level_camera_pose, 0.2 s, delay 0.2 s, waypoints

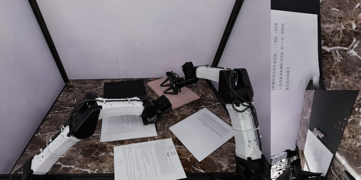R 162 540 657, -92 39 -2, 37 89 25, 78. L 82 637 502, 14 86 50, 97 -22 11, 8. Camera 657, -2 64 77, 100 2 0
R541635414408539498537589525078 L521659376514586550597478511008

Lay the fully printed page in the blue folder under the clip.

L520658381514585550597478511000
